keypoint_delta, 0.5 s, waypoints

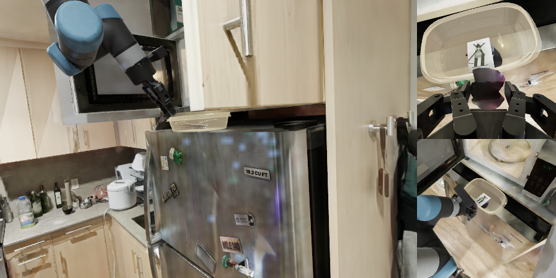R -119 -29 710, 43 82 36, 48 13 -87, 49. Camera -29, -1 10 100, 100 8 0

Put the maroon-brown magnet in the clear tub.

R614462603430549389393532459
